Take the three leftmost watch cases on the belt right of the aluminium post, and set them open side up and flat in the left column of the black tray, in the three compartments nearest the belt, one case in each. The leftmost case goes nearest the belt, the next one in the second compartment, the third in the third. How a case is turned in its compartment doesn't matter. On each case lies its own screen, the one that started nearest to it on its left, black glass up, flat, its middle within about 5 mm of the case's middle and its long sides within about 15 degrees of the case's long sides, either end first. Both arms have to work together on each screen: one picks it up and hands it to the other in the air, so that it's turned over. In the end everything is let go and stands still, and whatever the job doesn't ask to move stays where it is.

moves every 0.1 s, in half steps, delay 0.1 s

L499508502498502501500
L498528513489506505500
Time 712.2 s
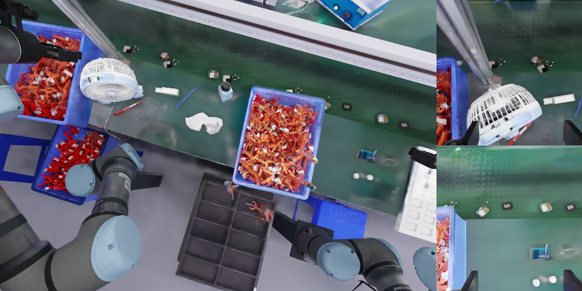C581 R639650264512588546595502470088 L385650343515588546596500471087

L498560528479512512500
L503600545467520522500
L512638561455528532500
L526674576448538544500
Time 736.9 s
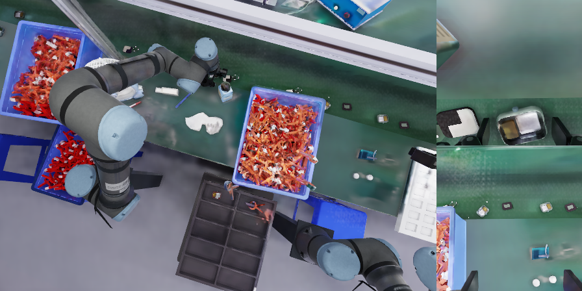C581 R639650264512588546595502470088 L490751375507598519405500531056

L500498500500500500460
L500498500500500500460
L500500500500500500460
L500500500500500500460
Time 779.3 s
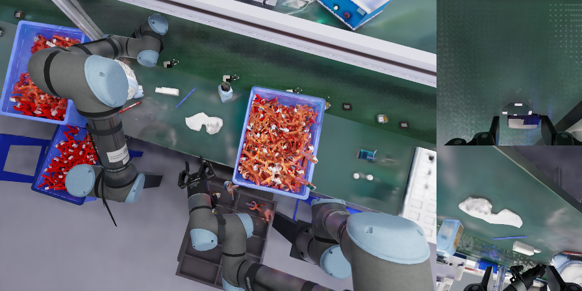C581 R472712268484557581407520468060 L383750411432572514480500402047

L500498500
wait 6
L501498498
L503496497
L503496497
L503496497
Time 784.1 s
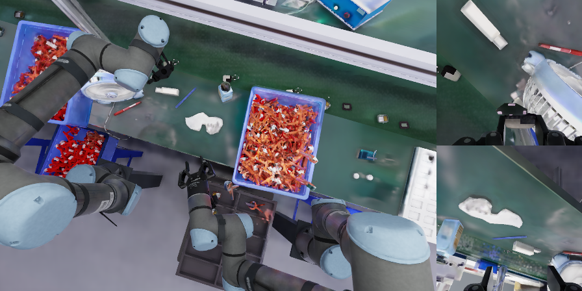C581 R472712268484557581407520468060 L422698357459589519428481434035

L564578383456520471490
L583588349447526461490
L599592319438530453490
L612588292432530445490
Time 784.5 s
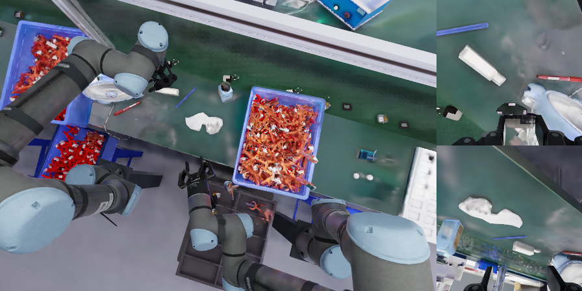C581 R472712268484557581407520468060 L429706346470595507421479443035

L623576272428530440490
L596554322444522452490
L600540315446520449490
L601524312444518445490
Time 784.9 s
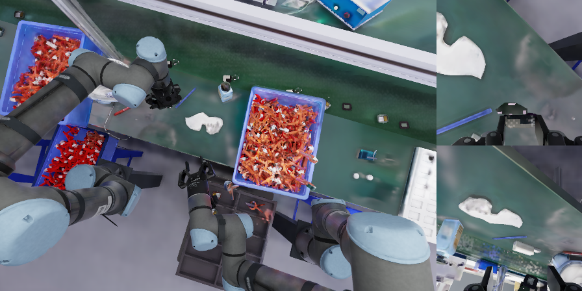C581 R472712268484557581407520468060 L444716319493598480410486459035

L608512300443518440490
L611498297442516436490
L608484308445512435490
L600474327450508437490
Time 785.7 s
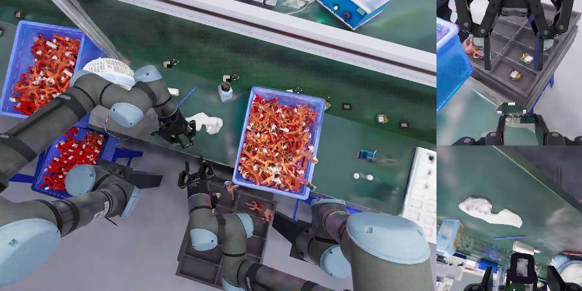C581 R472712268484557581407520468060 L467713278532575443406516468035

L516492470490498488490
L508496483494500493490
L504500491
L501500496
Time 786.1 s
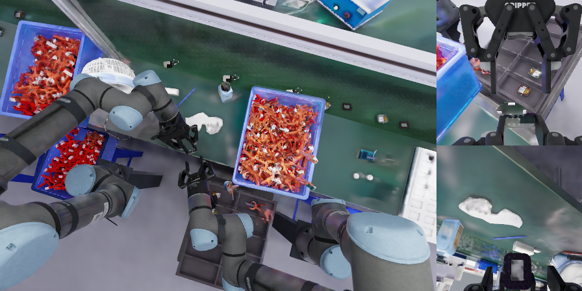C581 R472712268484557581407520468060 L469712275536571440407520468035

hold
hold
hold
hold
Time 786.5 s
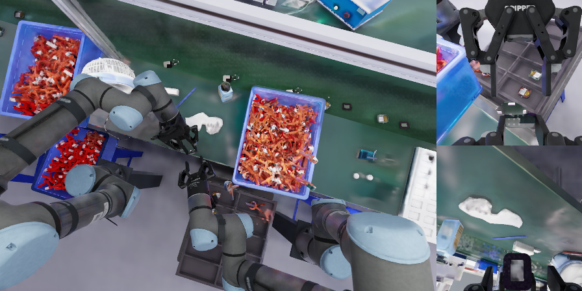C581 R472712268484557581407520468060 L469712275536571439407520468035

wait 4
R499504504500498500488
R499508511501498502488
R498512515501498502488
R499514519
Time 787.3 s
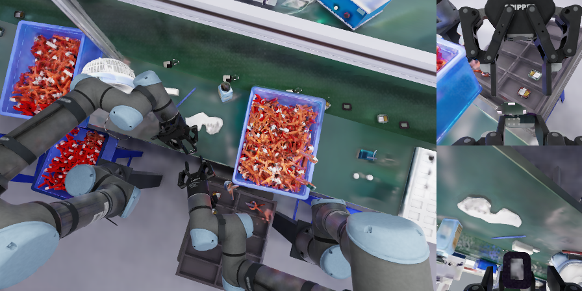C581 R471713268483556581408519467049 L469712275536571440407520468035

R499514519
R501514518
R501514516501500502500
R500512515
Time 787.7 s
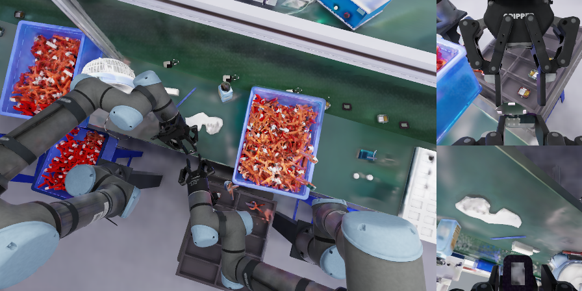C581 R471714270482556581408519467048 L469712275536571440407520468035

R500510515
R501510512
R501508510
R501508510
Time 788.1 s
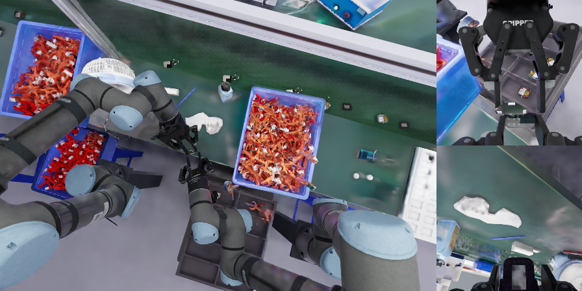C581 R471715272482556581407518467048 L469712275536571440407520468035

R500508508
R500506508
R500506508
R498506509
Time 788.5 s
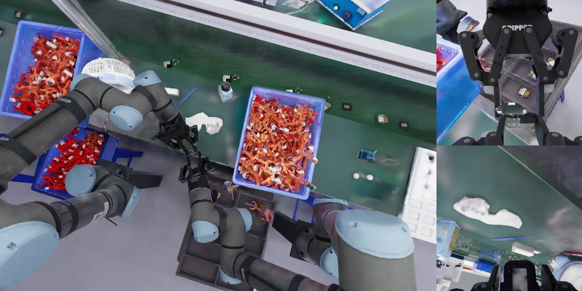C581 R471716272482556581407518467048 L469712275536571440407520468035

R498506509
R498506509
R498506509
R498504507
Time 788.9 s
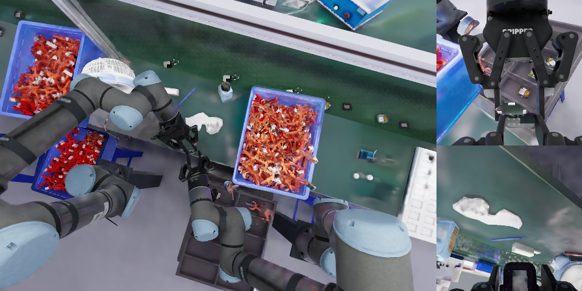C581 R471716273482556581407518467048 L469712275536571440407520468035

R498504507
R498504507
R498506509
R500504506
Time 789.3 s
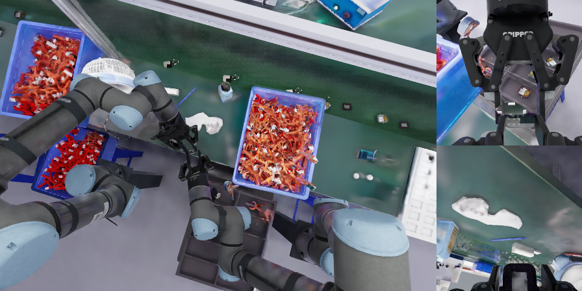C581 R471717274482556581407518467048 L469712275536571440407520468035

R500504506
R501502504
hold
hold
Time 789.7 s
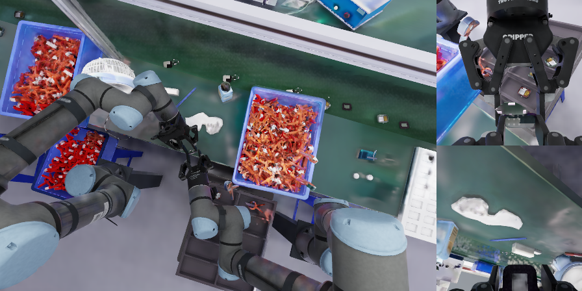C581 R471717274482556581407518467048 L469712275536571440407520468035

R501500502501500502460
R501500502501500502460
R501500502500500500460
hold
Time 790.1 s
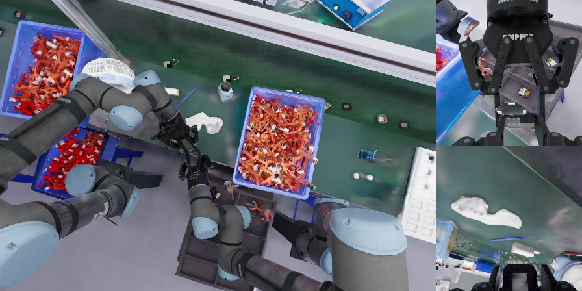C581 R470717275481556581407517467035 L469712275536571440407520468035

R502502499500500500465
R502502499500500500465
R502502499500500500465
hold
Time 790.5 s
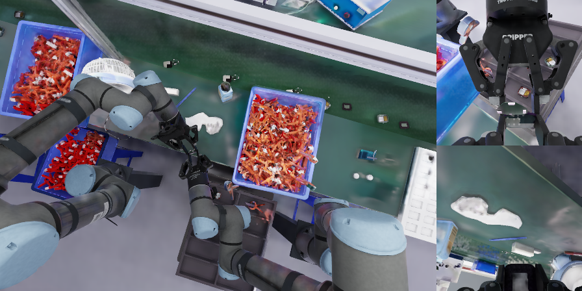C581 R470717275481556581407517467035 L469712275536571440407520468035

hold
hold
L500500500500500500533
L500500500500500500533
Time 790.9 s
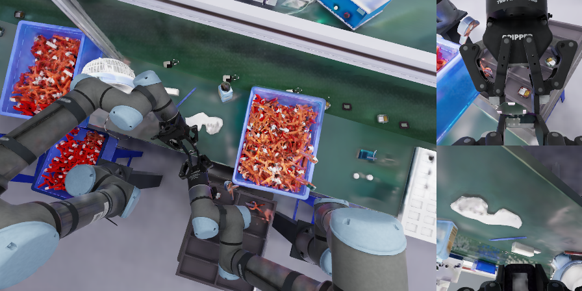C581 R470717275481556581407517467035 L469712275536571440407520468035

L500500500500500500533
L500500500500500500533
L491484513500500500530
L483466528500500500514
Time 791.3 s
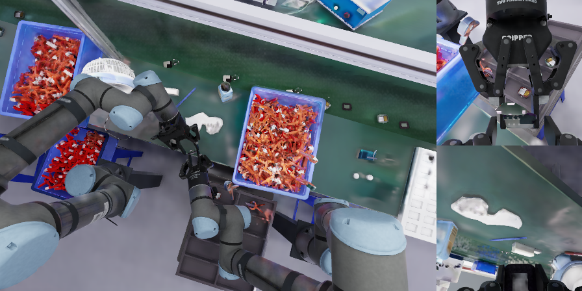C581 R471717275481556581407517467035 L469712275536571440407520468067

L483468528
L484474525
L490484515
L495492510
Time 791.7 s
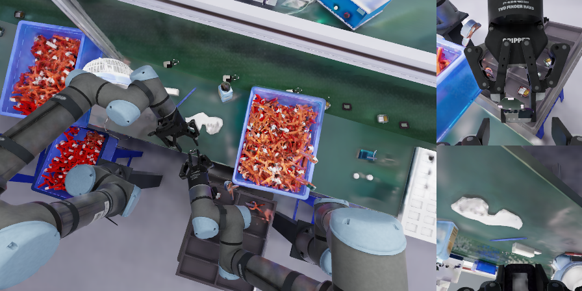C581 R471717275482556581407518467035 L467709278536571439407520468067

L497496505
L499498504
hold
hold
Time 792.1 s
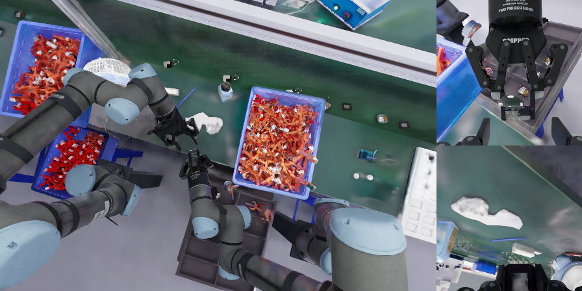C581 R471717275482556581407518467035 L467708278536571440407520468067

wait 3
R496506499497498497490
R490528493492494488490
R479560485484488473490
R472602475474480455490
R468642463463474438490
R473676450453468424490
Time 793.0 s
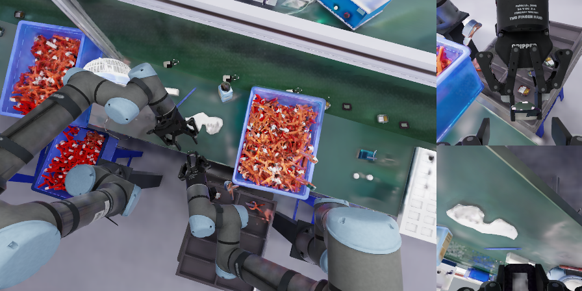C581 R468726272484564575412526460035 L467708279536571440407520468067

R485702434441462413490
R503716416431460406490
R523718400421458402490
R543708383413460402490
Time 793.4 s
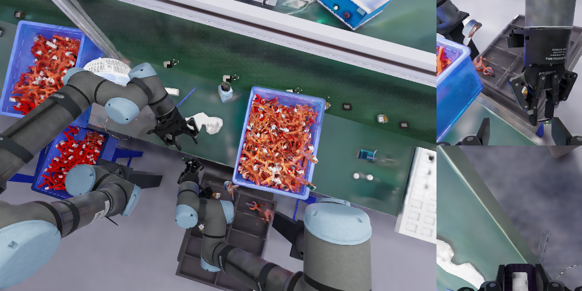C581 R466750264501583556434543438035 L467708279536571440408520468067

R561690372406464407490
R573664364401470412490
R577634363402476420490
R575604365404484428490
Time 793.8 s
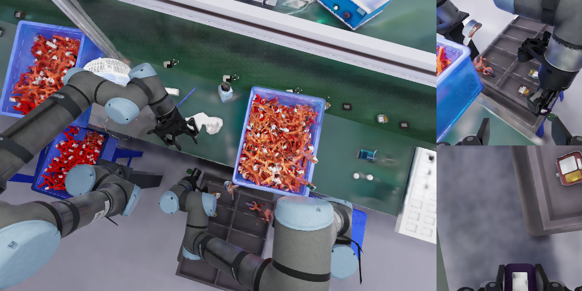C581 R473773249531592523461535415035 L467708278536571440407520468067

R570576375411490438490
R557552389423494450490
R546532409436498460490
R530520433452500472490
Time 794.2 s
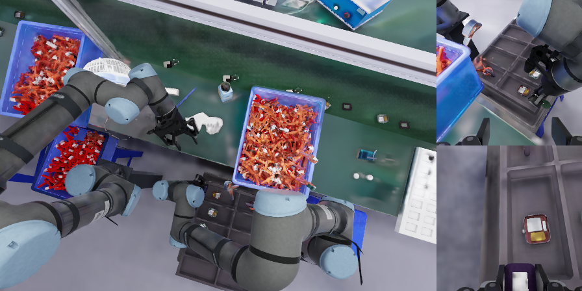C581 R481782234553585493471511405035 L467708278536571440407520468067

R519510457470502482490
R512506476483502490490
R507504488490502495490
R503502495
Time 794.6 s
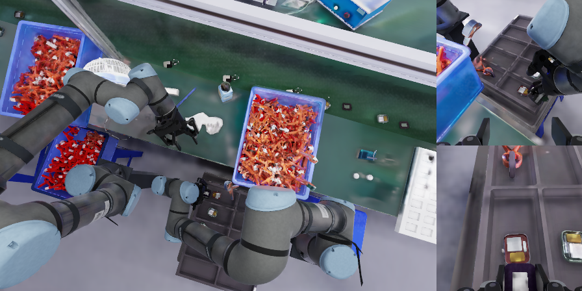C581 R483783229559579483471501404035 L467708278536571440407520468067

hold
hold
hold
hold
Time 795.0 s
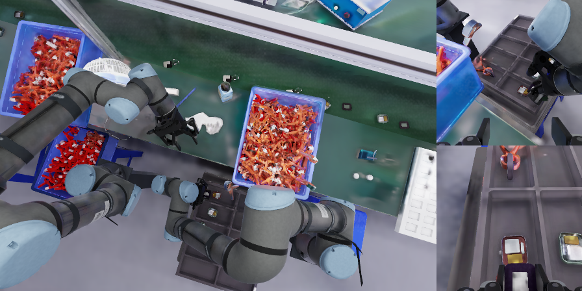C581 R483783228559578481470500405035 L467708278536571440407520468067

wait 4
L498506515506502500500
L493520562516508499500
L485544634533516499500
L471570721550528500500
L474562697544524502500
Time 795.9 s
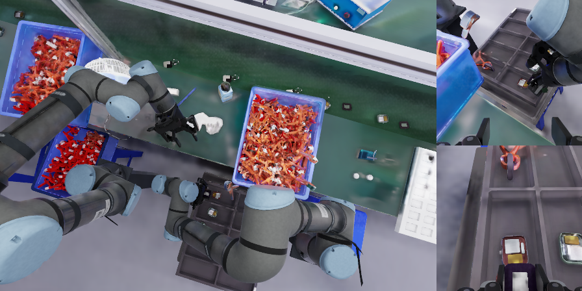C581 R483783229559578481470500405035 L466711288534576444406523473067

L457582758557532504500
L465564700543524504500
L441584763555532509500
L451566704542524507500
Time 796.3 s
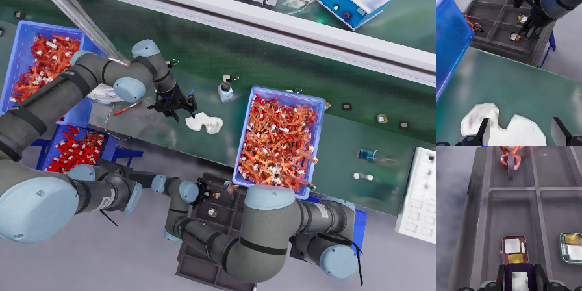C581 R483783229559578481470500405035 L462720315527587458404525490067

L426586767554532513500
L440566707541524511500
L412582761549530519500
L429564700538522516500
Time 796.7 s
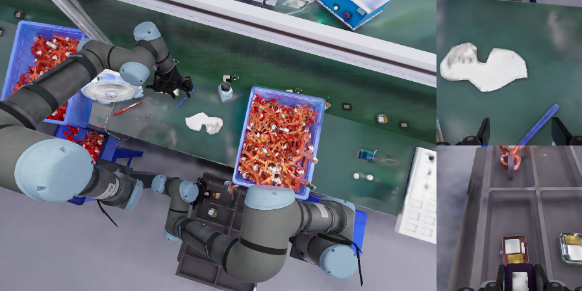C581 R483783229559578481470500405035 L454729343519594473402521506067

L404576741544526521500
L424558681532520518500
L407564702535522521500
L403562695533520522500
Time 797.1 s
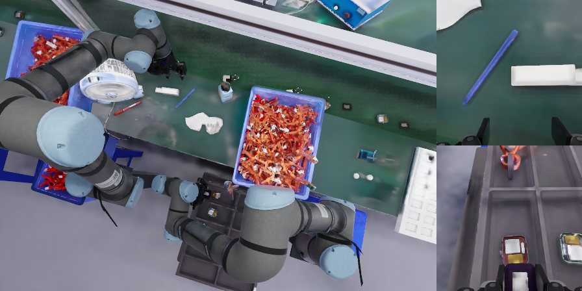C581 R483783229559578481470500405035 L444738368509599487402511519067

L412554669529518521500
L434538623521512515500
L458524577514508511500
L477512542508504506500
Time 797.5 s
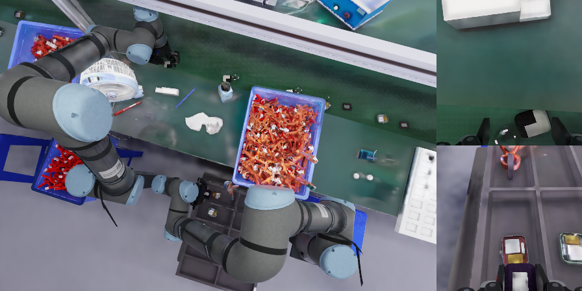C581 R483783229559578481470500405035 L435744387501600498403502526067

L490506522
L495502512
L498502507
L497500503
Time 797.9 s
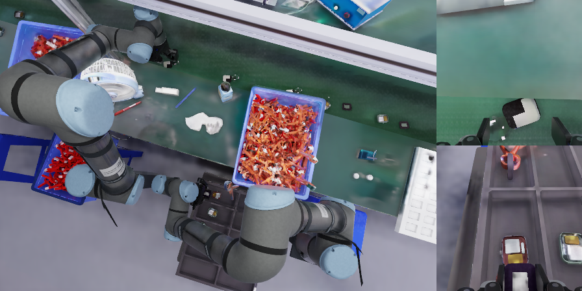C581 R483783229559578481470500405035 L434744389500600500404500527067

L499500502
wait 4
R512504499501498502490
R524508495501496502490
R534510494501494502490
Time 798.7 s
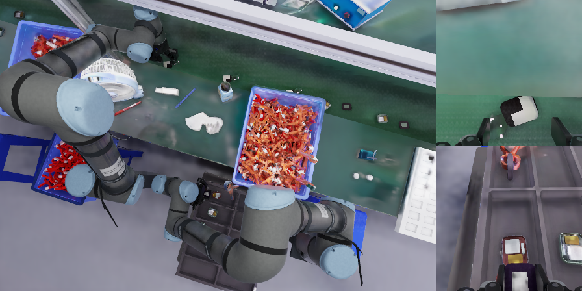C581 R484783228559579482470500404035 L433744390500600500404500527067

R541514492502492501490
R544514493502490499490
R546514493502490499490
R543514492500492500490
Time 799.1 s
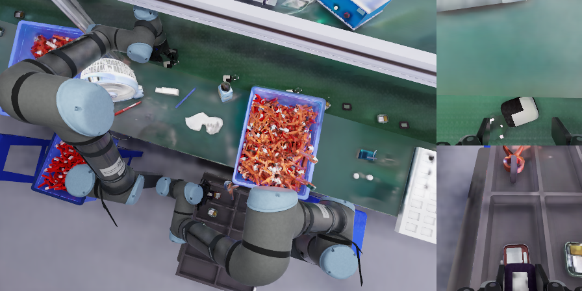C581 R489785227559579484474500404035 L433744390500600500404500527067

R541520492500494500490
R538524493
R533528492
R527532494
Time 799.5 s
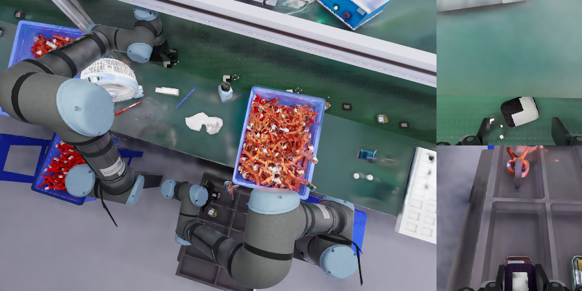C581 R494787226560579485476500403035 L433744390500600500404500527067

R522538496
R516534497
R512530499
R508522500
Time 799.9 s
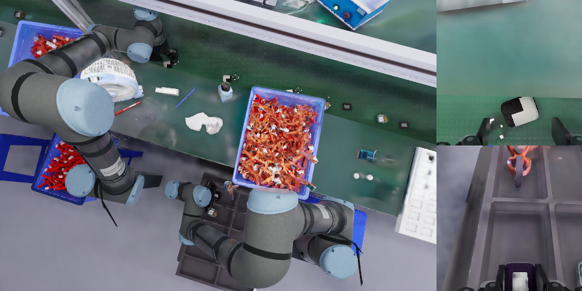C581 R496791226559579485476500403035 L433744390500600500404500527067

R506518500
R504514501500500500514
R504510499500500500508
R504508499500500500508
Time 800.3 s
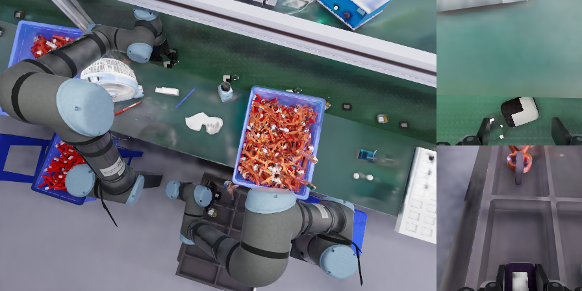C581 R496792226559579485476500403035 L433744390500600500404500527067

R504506499500500500508
R504506499
R504504499
R504504499
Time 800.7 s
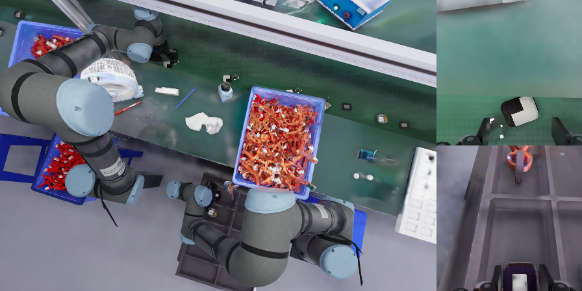C581 R496793226559579485476500403043 L433744390500600500404500527067

R502502499
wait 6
R498478501
R500458500
R490434503500500500517
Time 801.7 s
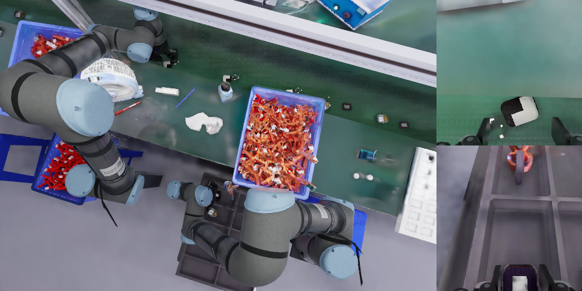C581 R497792226560579485476500403043 L433744390500600500404500527067

R483414505500500500517
R458410521506502513517
R435408534510504528516
R416408549514508542500
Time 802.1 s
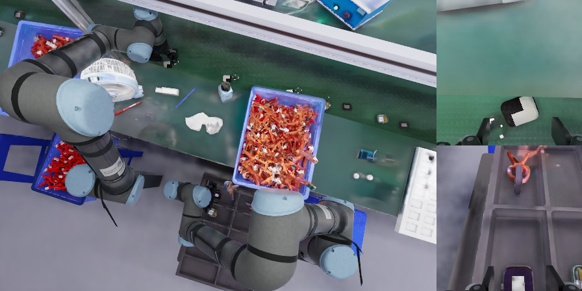C581 R494783227558580486476500403060 L433744390500600500404500527067

R407408559518510549500
R405406565520512553500
R403404568520514555500
R406398571521514556500
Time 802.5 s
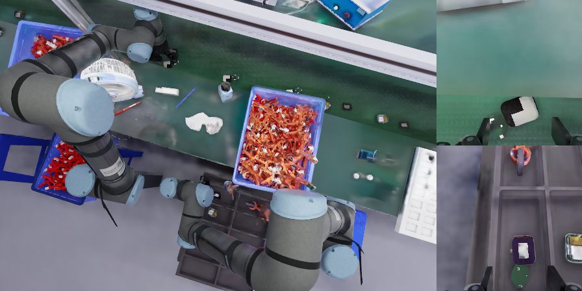C581 R482772233540591490471502404060 L433744390500600500404500527067

R407394573521514556500
R411390574521514556500
R414386575521514556500
R420380575521516556500
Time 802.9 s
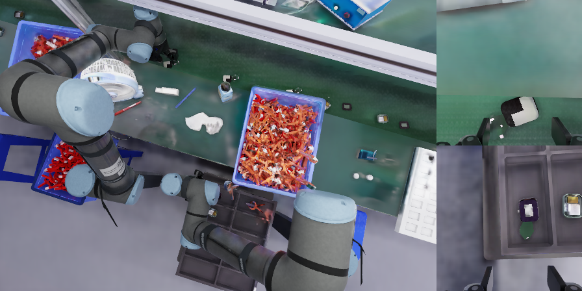C581 R471760242517598497465503406060 L433744390500600500404500527067

R424376574521516556500
R428370575521516556500
R435366575521516556500
R439362576521516556500
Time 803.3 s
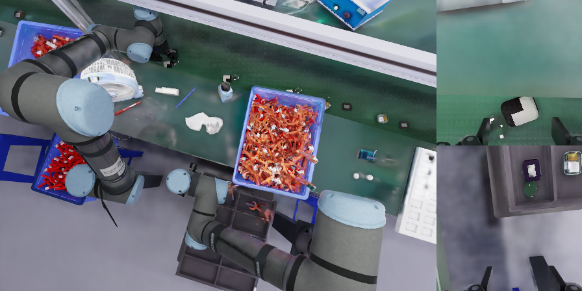C581 R462745250494600505459502409060 L433744390500600500404500527067

R445358576521518556500
R452354577521518556500
R458350577520518555500
R466346575520518555500
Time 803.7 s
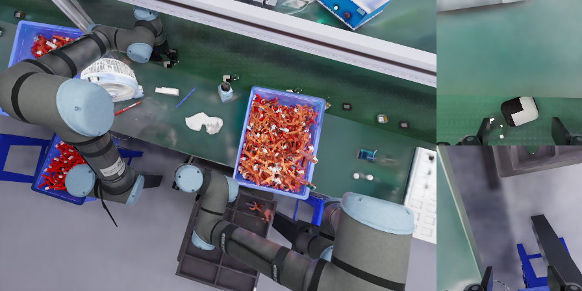C581 R455729259472595514453499412060 L433744390500600500404500527067

R471344573520518555500
R481340572521518556500
R487338570519518557500
R497336568519518557500
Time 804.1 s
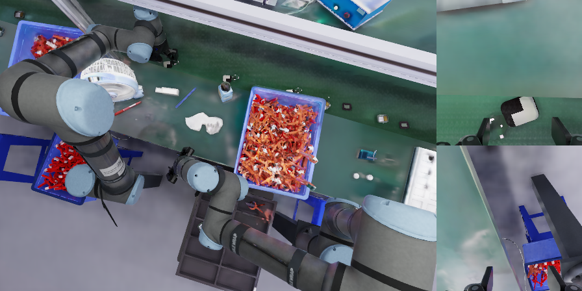C581 R451711268452584524447494415060 L433744390500600500404500527067

R503334566519518557500
R512334563521518556500
R518332561520518555500
R528332559520518555500
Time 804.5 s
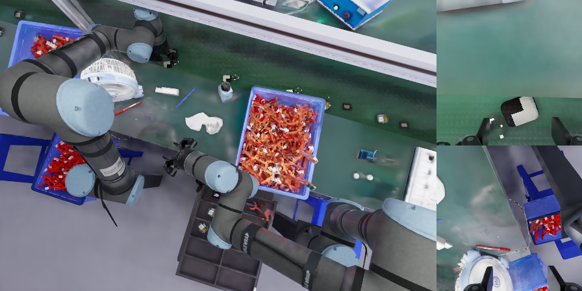C581 R451691276436569534443488419060 L433744390500600500404500527067

R535330556520516555500
R531370541515512544500
R525410528511508530500
R517448516505506517500
